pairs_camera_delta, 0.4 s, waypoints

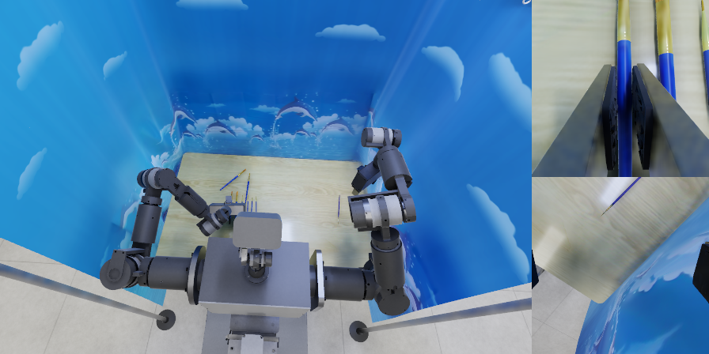R 382 39 1099, -1 51 86, 80 -51 31, 86. L -172 139 1376, -1 -3 100, 100 -1 1, 7. Camera 1273, 2 -52 -85

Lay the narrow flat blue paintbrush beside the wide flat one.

R: position x=+0 y=+0 z=+0 | L: position x=+1 y=+2 z=+2 rotation rx=+0.1 ry=+0.4 rz=+0.5 grip=+12
